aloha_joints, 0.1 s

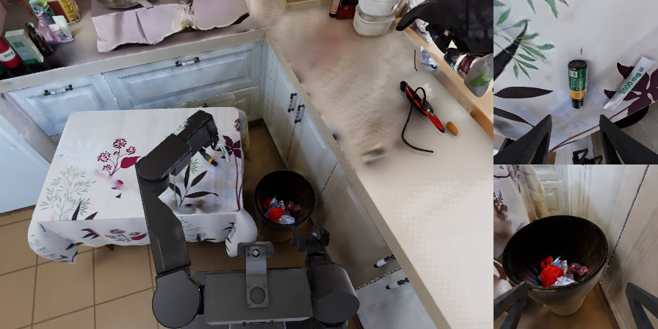R joints 31 6 -5 -134 -8 1 33, 286 -231 -77, 94 2 -34, 3 -100 1, 99. L joints 100 -16 -103 55 124 81 -80, 565 162 79, -13 -12 -99, 70 -71 -1, 48. Camera -103 35 1054, 52 -2 -85, -3 -100 1
[1.747, -0.276, -1.804, 0.962, 2.156, 1.419, -1.399, 0.48, 0.537, 0.106, -0.095, -2.332, -0.134, 0.014, 0.574, 0.99]

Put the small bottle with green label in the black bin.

[1.694, -0.277, -1.766, 0.967, 2.156, 1.410, -1.342, 0.49, 0.537, 0.106, -0.095, -2.332, -0.134, 0.014, 0.574, 0.99]
